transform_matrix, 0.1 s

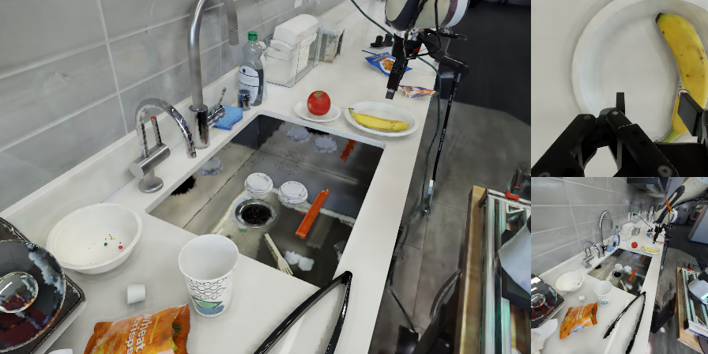R 388 -462 273, 1 -10 -100, -2 100 -10, 55. Camera 272 604 695, 35 -71 -61, -88 -48 6
matrix: -1.000 -0.017 0.015 0.388 -0.019 0.995 -0.097 -0.462 -0.013 -0.097 -0.995 0.273; gripper: 0.055

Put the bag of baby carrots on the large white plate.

matrix: -0.996 0.089 0.029 0.386 0.086 0.993 -0.086 -0.493 -0.036 -0.083 -0.996 0.271; gripper: 0.061
